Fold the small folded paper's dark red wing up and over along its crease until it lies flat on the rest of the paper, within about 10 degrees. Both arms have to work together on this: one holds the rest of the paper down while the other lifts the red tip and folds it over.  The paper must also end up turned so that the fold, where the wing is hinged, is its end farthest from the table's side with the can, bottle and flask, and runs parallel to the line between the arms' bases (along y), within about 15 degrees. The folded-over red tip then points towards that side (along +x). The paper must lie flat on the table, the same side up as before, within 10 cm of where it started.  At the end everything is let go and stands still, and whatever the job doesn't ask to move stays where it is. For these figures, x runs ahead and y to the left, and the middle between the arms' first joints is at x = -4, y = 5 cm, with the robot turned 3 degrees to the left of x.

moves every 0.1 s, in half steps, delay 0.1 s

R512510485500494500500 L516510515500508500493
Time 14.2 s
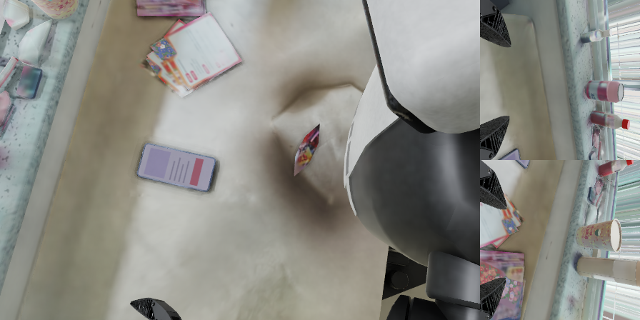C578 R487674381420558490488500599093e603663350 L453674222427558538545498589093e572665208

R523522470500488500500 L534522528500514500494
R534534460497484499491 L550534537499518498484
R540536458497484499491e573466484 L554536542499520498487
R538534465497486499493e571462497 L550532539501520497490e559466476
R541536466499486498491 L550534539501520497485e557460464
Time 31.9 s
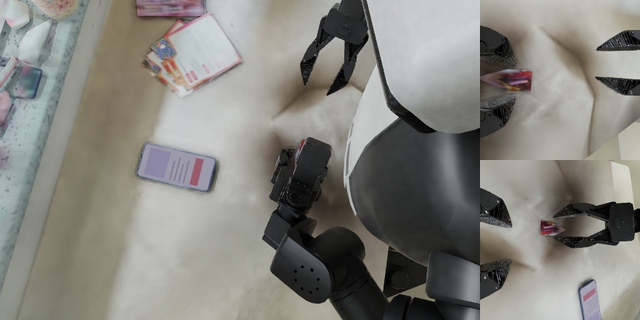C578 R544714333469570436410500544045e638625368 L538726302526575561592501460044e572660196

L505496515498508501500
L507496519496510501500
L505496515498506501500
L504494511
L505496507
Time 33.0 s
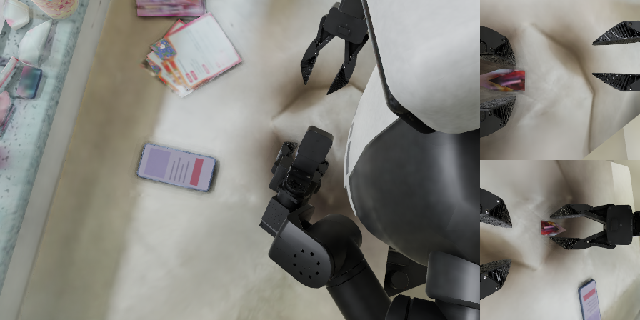C578 R544714334469570436410500544045e638625369 L539727305529577557589500455044e570662199

hold
L501504504
L503512508
L502514506
L501512502
L500508500
L499506498
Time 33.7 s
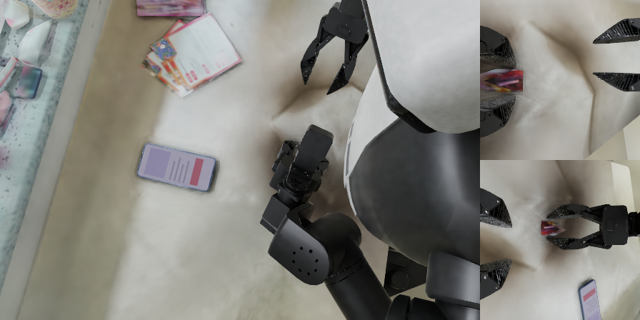C578 R544714334469570436410500544045e638625369 L540728306529577557589500455044e570662200

L499504496500500500485
L499502496500500500485
L496502495500500500488
L496504495498500501494
L496494495498508501495
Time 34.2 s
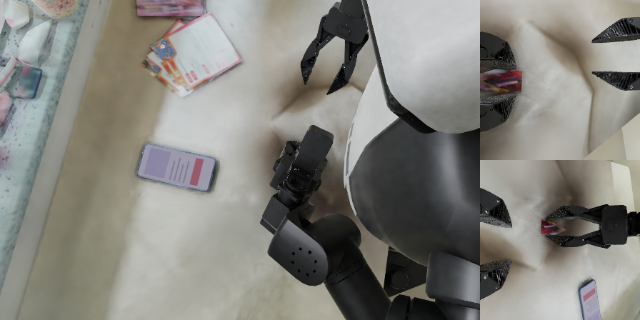C578 R544714334469570436410500544045e638625369 L540728306530576558589500454034e569663200

L496486495498516501495
L490486497501526502505
L490488497501536502500
L487500494499538503500
L486504497499538503500
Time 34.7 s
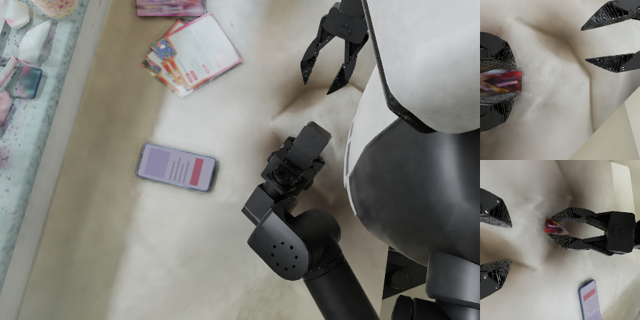C578 R544714334469570436410500544045e638625369 L540725306542576550576500435034e559664201

L487506494498538501500
L487504498501538502500
L487504498501538502500
L489504498498538501500
L489502498498538501500e419492530
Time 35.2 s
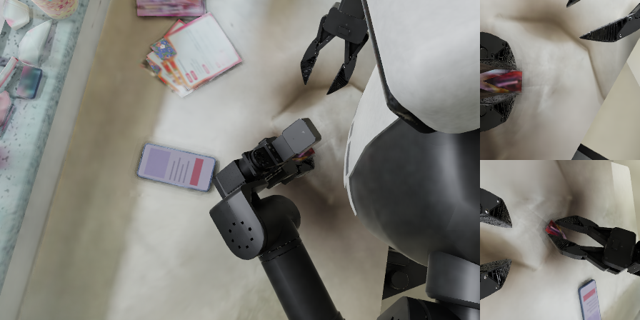C578 R544714334469570436410500544045e638625369 L539725305556576532549501413034e543666207

L489502498499538503500e417486528
L486506492499538503500
L490506495498538501500
L489504498499538503500e429478545
L489502500501538502500e425472546
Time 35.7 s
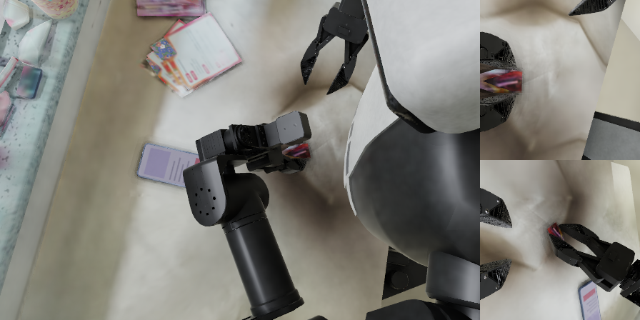C578 R544714334469570436410500544045e638625369 L538725304564576511515501401034e526663217

L485506495499540503500
L490506495496540501500
L491510499498532501500
L492516501499524503500e454470544
L495518498498512501500e456470525
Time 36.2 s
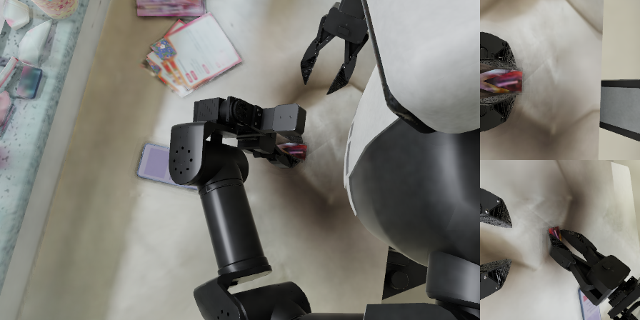C578 R544714334469570436410500544045e638625369 L536726304564576490483502402034e514658230

L491518493497508503500
L495512493
L500504500
L498502501500498500514e478484499
L498502501500498500514e478484499
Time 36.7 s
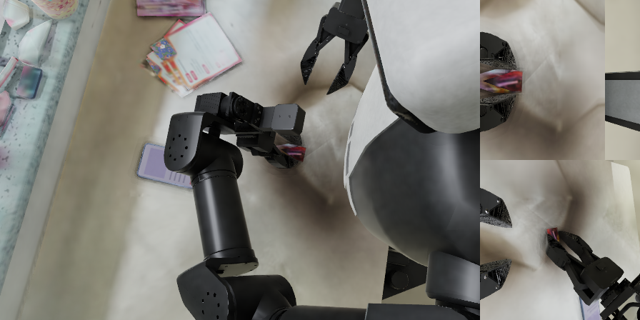C578 R544714334469570436410500544045e638625369 L536728304563576487478501402035e509655233

L493504492499500503511
L499504496500500500505
hold
hold
hold
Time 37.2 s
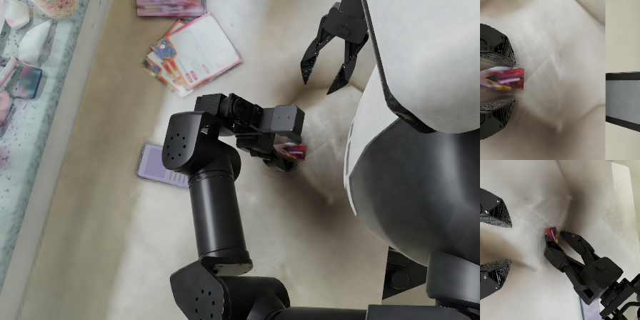C578 R544714334469570436410500544045e638625369 L536729304563577487478501402047e507653233

hold
L500488500500500500508
L500476500500500500508
L488456496500500500506
L475442490e457464475
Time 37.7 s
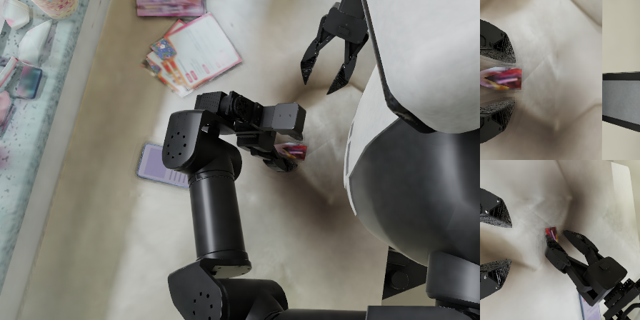C578 R544714334469570436410500544045e638625369 L536725303563576486478500402054e505652232

L461440487e447450472
L451444475
L458458477
L464470483
L479484490e476470492
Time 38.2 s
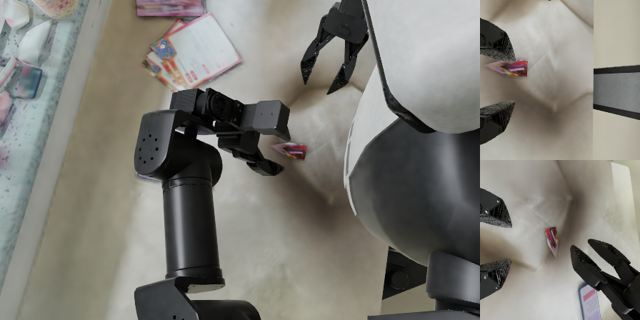C578 R544714334469570436410500544045e638625369 L527712299563576486479500402055e497644226

L491494499e480476499
L496502495
hold
hold
hold
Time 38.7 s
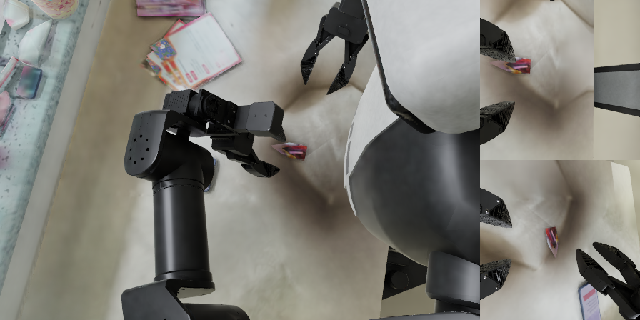C578 R544714334469570436410500544045e638625369 L525711298563577487479500402055e494641225

hold
hold
hold
hold
hold
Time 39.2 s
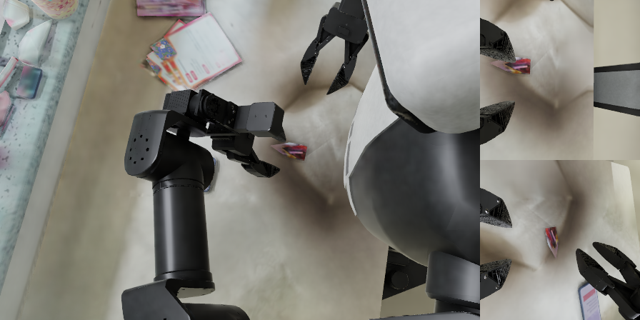C578 R544714334469570436410500544045e638625369 L525711298563577487479500402055e494641225

hold
hold
hold
hold
hold
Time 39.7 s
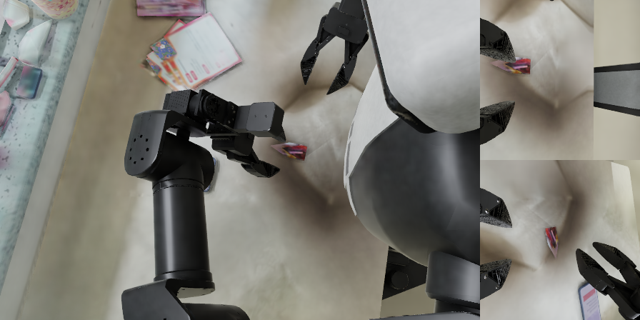C578 R544714334469570436410500544045e638625369 L525711298563577487479500402055e494641225

done
